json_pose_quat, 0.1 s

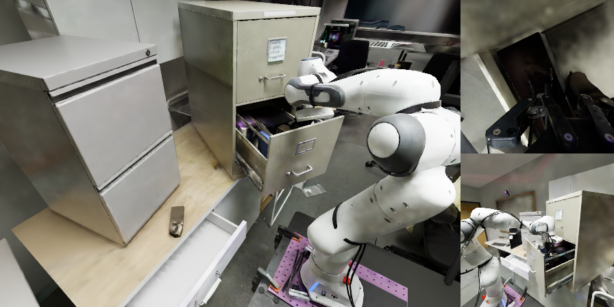R 256 -362 287, -10 -7 -99, 83 55 -12, 30. Camera 72 529 839, 43 -67 -60, -84 -54 0
{"arm": {"position": [0.256, -0.362, 0.287], "rotation": [0.026, -0.470, -0.880, 0.053], "gripper": 0.030}}

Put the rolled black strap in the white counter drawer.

{"arm": {"position": [0.257, -0.361, 0.349], "rotation": [0.028, -0.470, -0.881, 0.053], "gripper": 0.000}}
